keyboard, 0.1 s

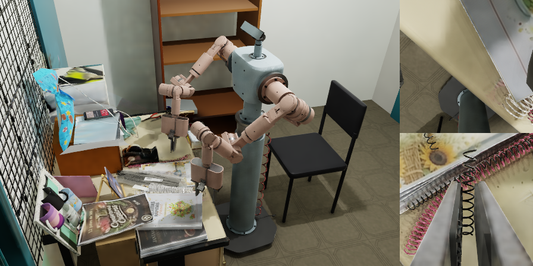R -148 1203 1608, -8 97 -25, -95 0 32, 7. L 27 1173 1203, -1 100 -2, -86 0 51, 82. Camera 1292, 0 56 83, 100 0 0

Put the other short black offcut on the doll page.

R> d11 f4 s18 q6 x5
